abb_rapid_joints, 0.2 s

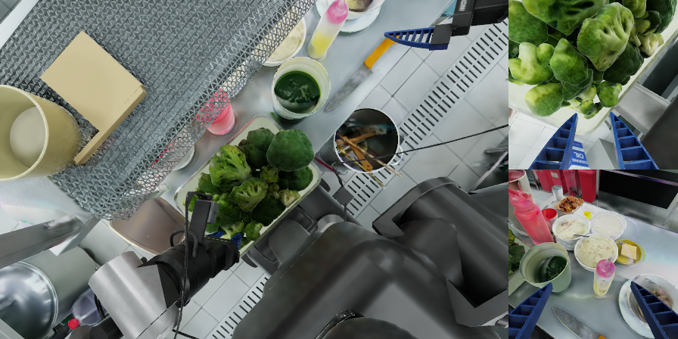R joints 44 -58 -68 -96 55 -81 27, 240 -511 297, 72 40 -57, 49 -87 1, 102. L joints -85 64 -74 -137 -79 -66 -130, 170 50 167, -23 -29 -93, -70 -61 37, 41. Camera 247 -113 760, -2 1 -100, -74 -67 1
T_ROB_R: MoveAbsJ [43.9,-57.9,-67.5,-95.5,54.8,-81.3,26.7], vmax, fine, tool0;
T_ROB_R: g_MoveTo 102.2;
T_ROB_L: MoveAbsJ [-85.5,64.4,-73.9,-137.1,-78.7,-65.5,-130.3], vmax, fine, tool0;
T_ROB_L: g_MoveTo 40.5;

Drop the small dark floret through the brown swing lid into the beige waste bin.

T_ROB_L: MoveAbsJ [-84.0,66.0,-74.6,-137.2,-78.3,-65.0,-131.3], vmax, fine, tool0;
T_ROB_L: g_MoveTo 39.6;
